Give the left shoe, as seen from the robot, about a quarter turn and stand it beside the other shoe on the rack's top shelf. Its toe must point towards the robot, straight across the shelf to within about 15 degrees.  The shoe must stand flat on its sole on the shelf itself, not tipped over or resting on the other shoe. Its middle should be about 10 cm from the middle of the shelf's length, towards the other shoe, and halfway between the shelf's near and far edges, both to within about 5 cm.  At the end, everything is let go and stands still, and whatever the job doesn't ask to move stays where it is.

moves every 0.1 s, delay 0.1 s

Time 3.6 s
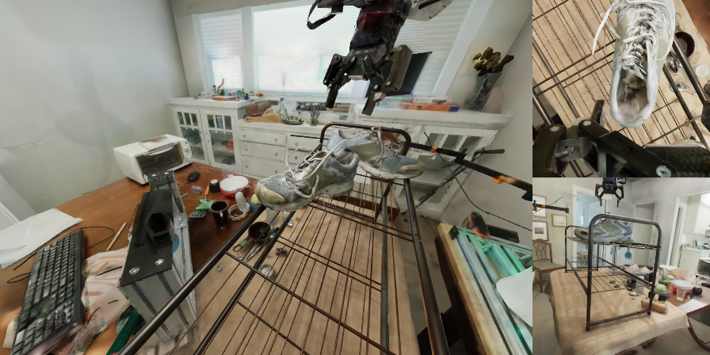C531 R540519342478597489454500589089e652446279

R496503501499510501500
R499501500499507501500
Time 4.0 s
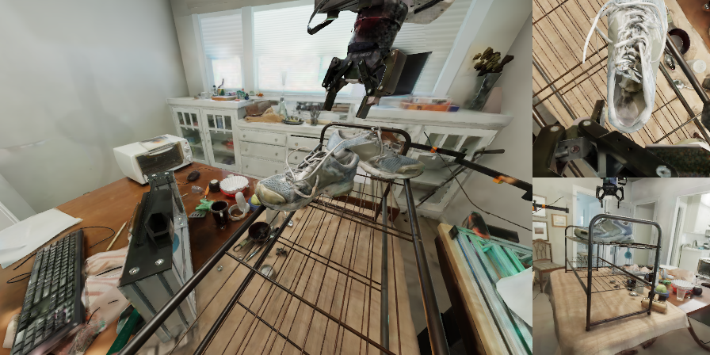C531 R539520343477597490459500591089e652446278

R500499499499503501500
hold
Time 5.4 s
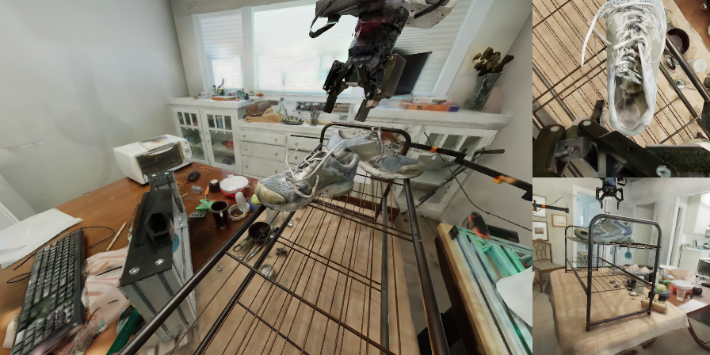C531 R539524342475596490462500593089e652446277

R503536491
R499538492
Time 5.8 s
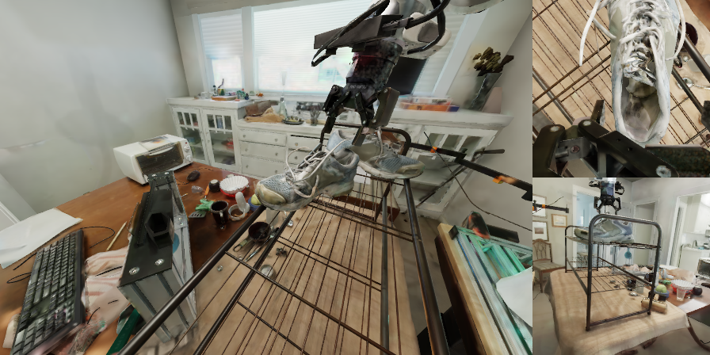C531 R540535340476597491464499593089e651447277

R490534494
R488534494
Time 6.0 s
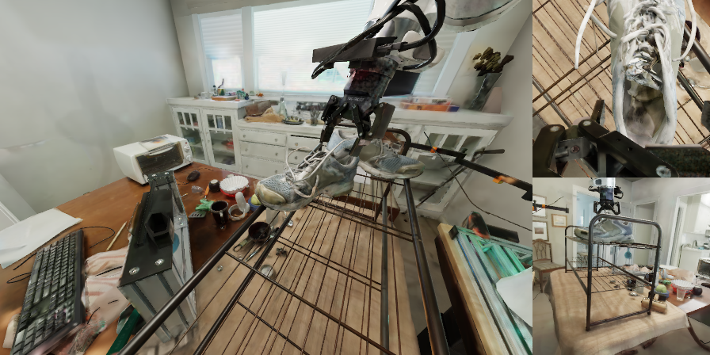C531 R540540340476597492464499593089e650446278

R487531494
R488529494
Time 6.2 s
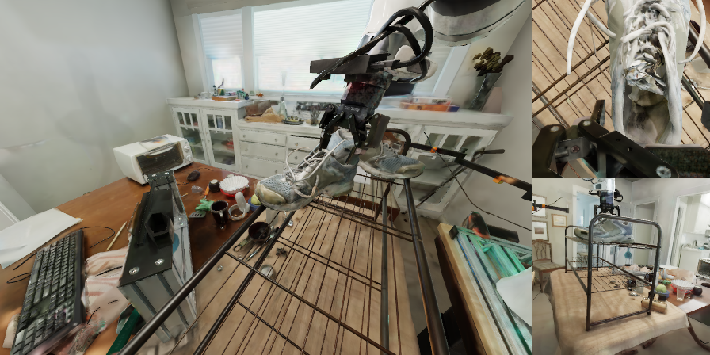C531 R539545339476597492465499593089e649446279

R489522494
R490516494
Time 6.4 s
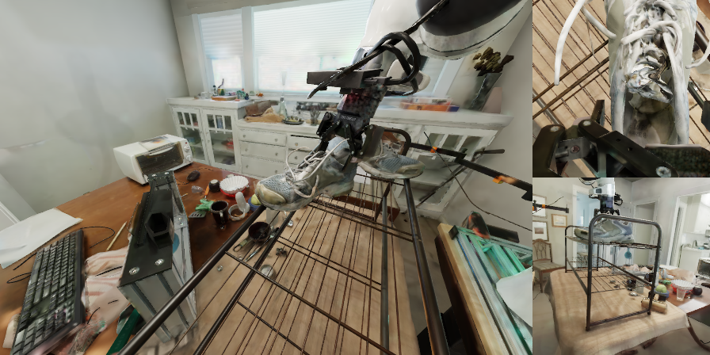C531 R538549339476597492465499593089e647446281

R492509495499500500460
R493505495499500500460
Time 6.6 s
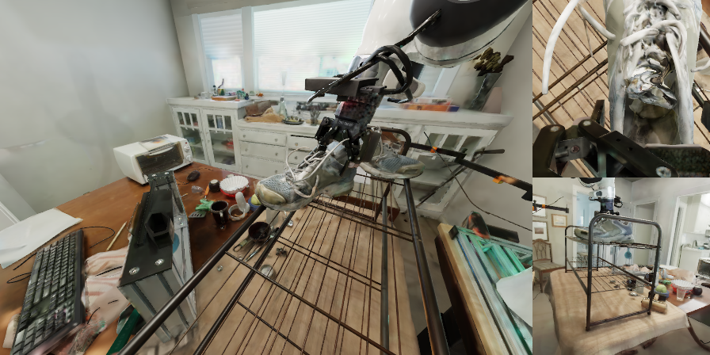C531 R537550339476597492465499594086e647446282

R494503495499499500460
R494501495499499500460
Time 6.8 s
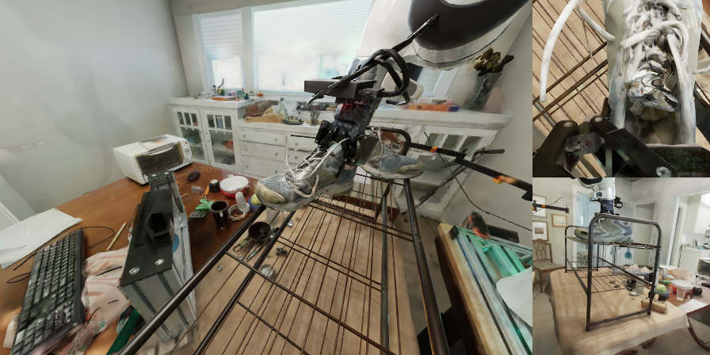C531 R537551339476597492465499594072e647446282

R495501496499499500460
R495501496499499500460
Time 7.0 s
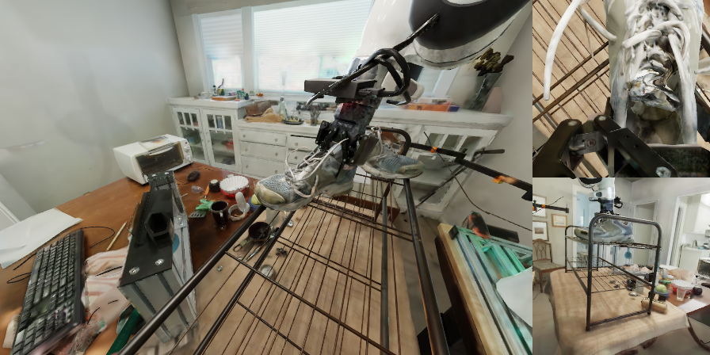C531 R537550339476597492465499594071e647446282

R495499496499499500460
R495497496
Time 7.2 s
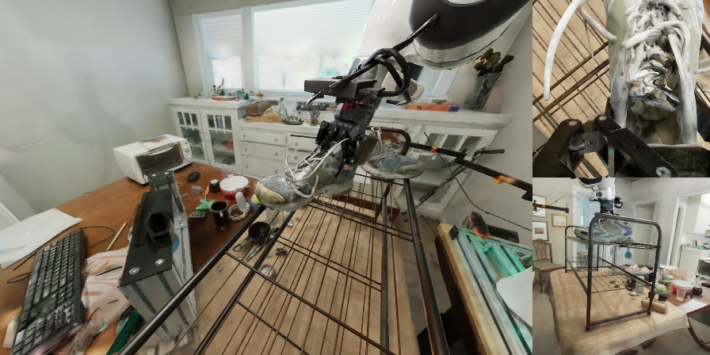C531 R537550339476597492465499594071e647446282

R495490496
R495484496
R495477496
R495471496
R497469496
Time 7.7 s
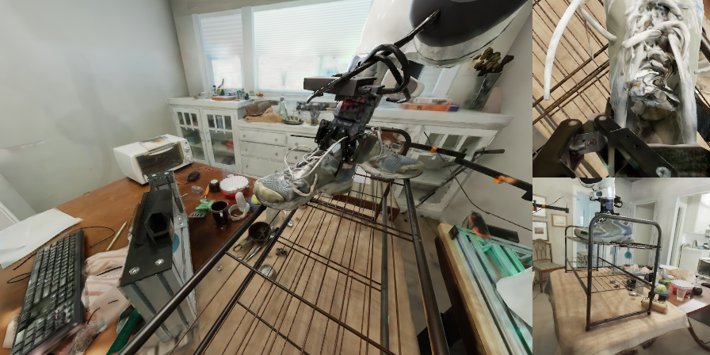C531 R536548339475597492465499594071e647446281

R499470497
R501477497
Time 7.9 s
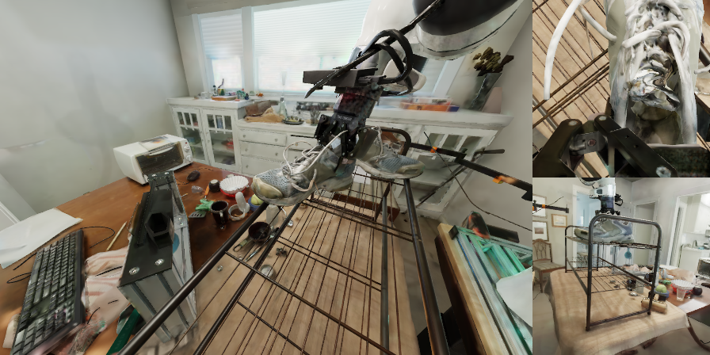C531 R535545338475596492465499594071e647446281

R502483497
R502487497
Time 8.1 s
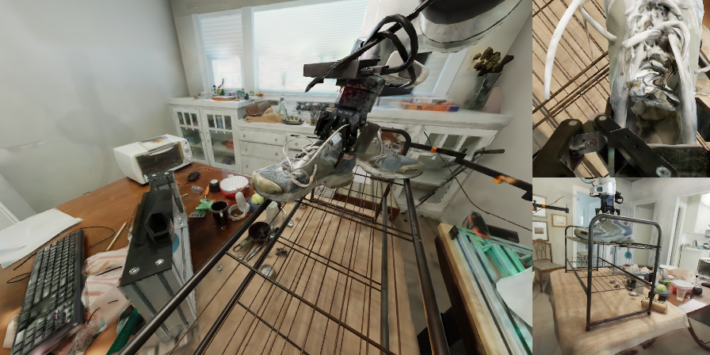C531 R535544338475596492465499594071e648446280

R502489497
R501489498
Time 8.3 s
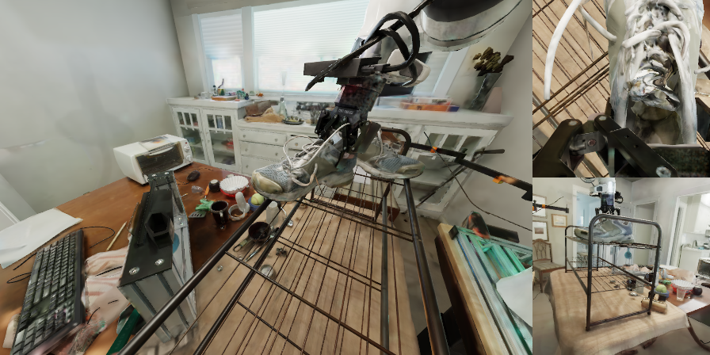C531 R536543338475596492465499594071e648446280

R501490499
R501493500
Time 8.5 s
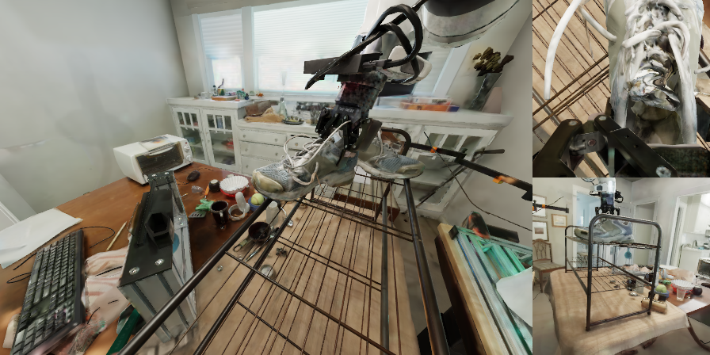C531 R536542338475596490465500594071e648446280

R501497500
hold
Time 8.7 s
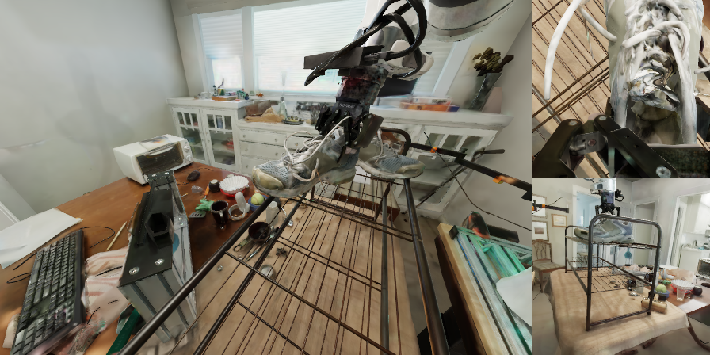C531 R536540338476596490464500593071e649446280

R501502501
R501502501
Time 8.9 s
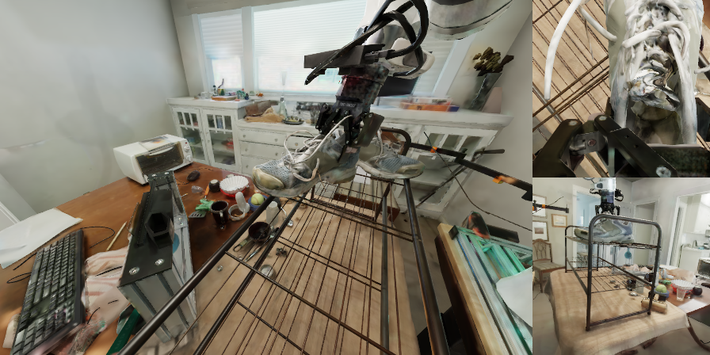C531 R536541338476597491464500593071e649446280

hold
hold
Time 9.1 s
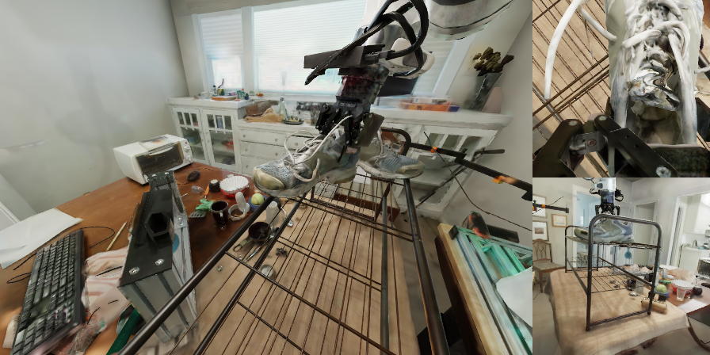C531 R536541338476597491464500593071e649446280

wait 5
R500502500500496500490
R500502501500492500490
R500501501500485500490
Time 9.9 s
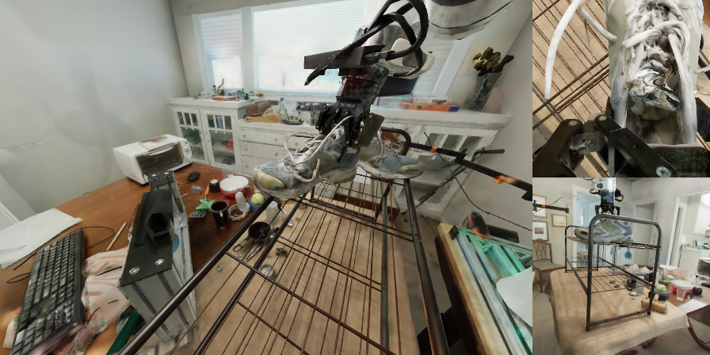C531 R536541338477597491463500593071e649446280

R500500502500479501490
R498499502499475501490
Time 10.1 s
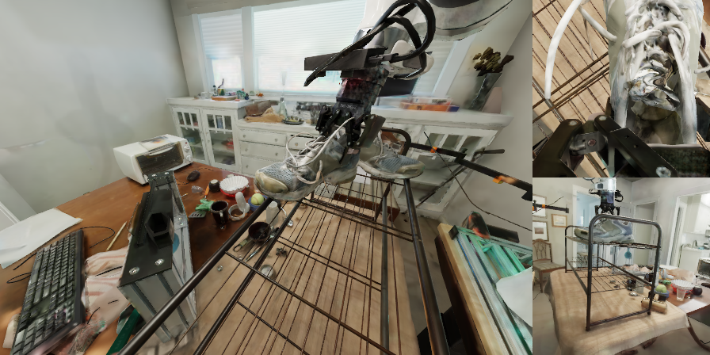C531 R537541338478597489456500590071e649446281

R497498503499472501490
R496498503499470501490
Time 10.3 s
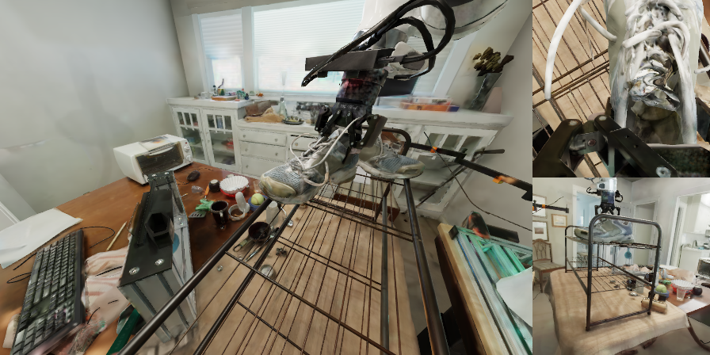C531 R538541338479597487446500584071e648446282

R495498503499469501490
R495498502499469501490
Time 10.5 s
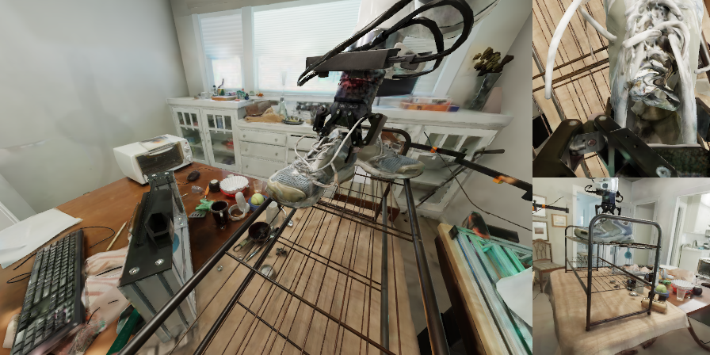C531 R538541338481597484435500576071e647446284

R495498502499469501490
R495498502499469501490
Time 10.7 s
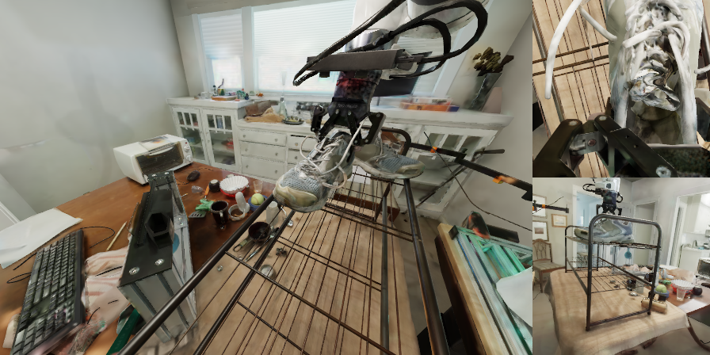C531 R538541339484597482425500566071e646446286

R495498502499469501490
R495498502499469501490
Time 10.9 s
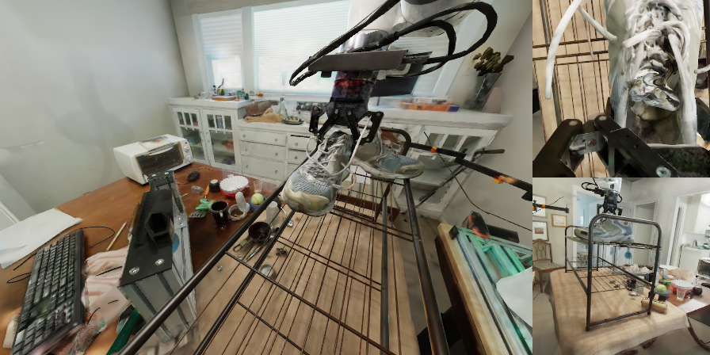C531 R539541339487597480417500555071e645446288

R495498502498469501490
R495498502498468501490
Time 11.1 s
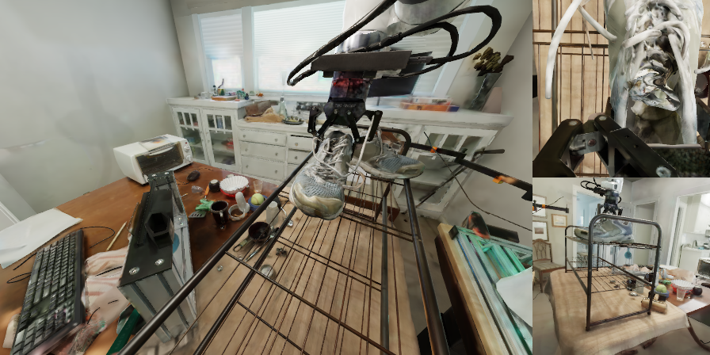C531 R539541339490597478410500543071e643446290

R495498502498468501490
R495498502498468501490
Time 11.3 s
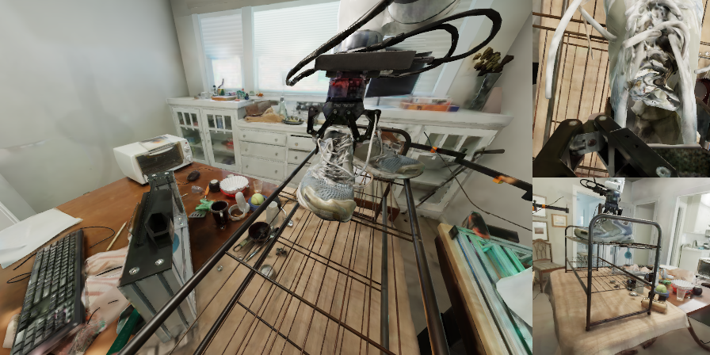C531 R539541340493597477405501530071e642446292

R495498502498469501490
R495498502498469501490
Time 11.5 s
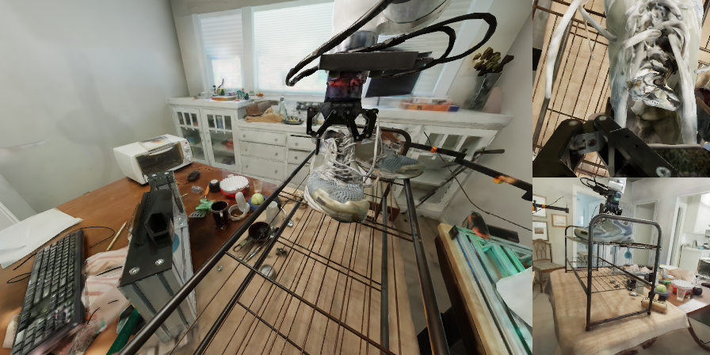C531 R539541340497597476401501517071e640446294

R495498502498469501490
R495498502498468501490
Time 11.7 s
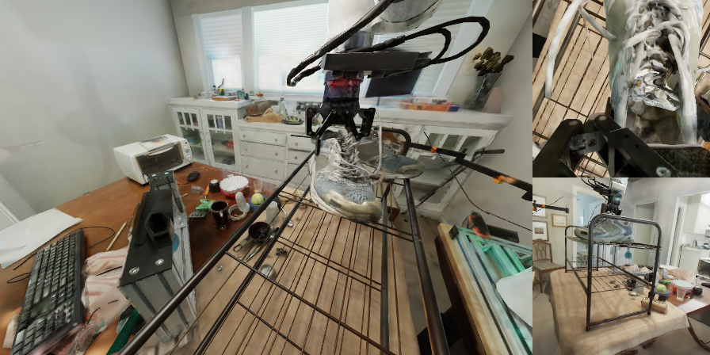C531 R539541340500597475400501503071e639447296

R496498502498468501490
R496498502498468501490
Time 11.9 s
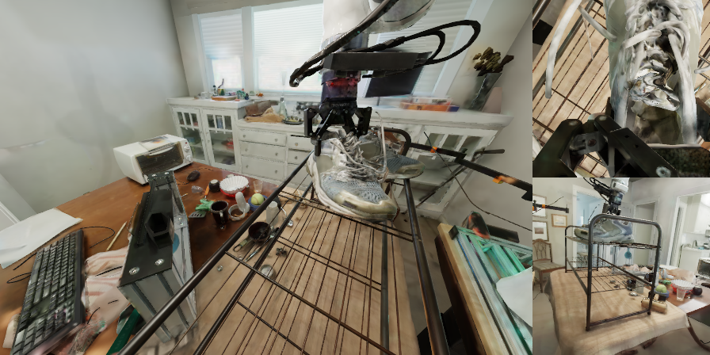C531 R540541341504597476401501489071e637447298

R496499502498468501490
R496499502498468501490
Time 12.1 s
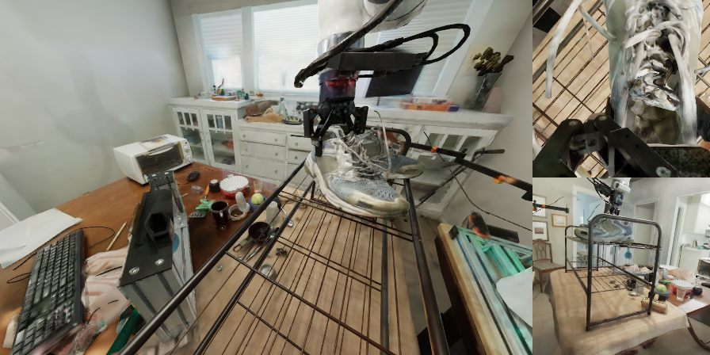C531 R540541341507597476403501475071e636447299

R496500501498468501490
R495501501498469500490
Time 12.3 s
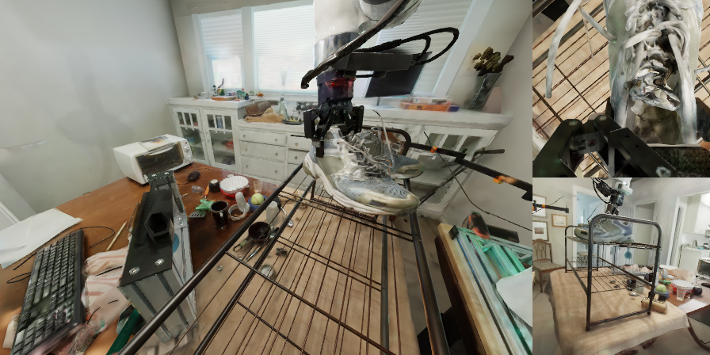C531 R540542342510597478408501462071e635448300

R495502501498468500490
R495504500498468500490
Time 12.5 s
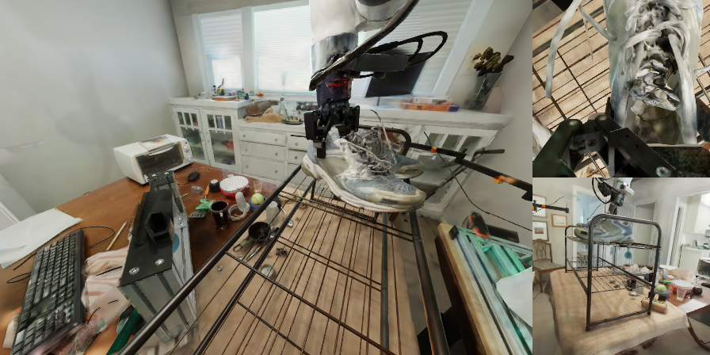C531 R540542342514597479414502449071e634448301

R495506500498468501490
R496508500498468501490
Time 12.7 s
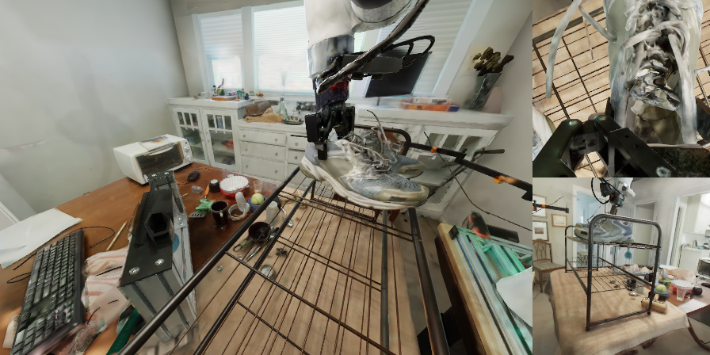C531 R540543343517597482422502438071e633448302

R496509500498468500490
R496509500498470500490
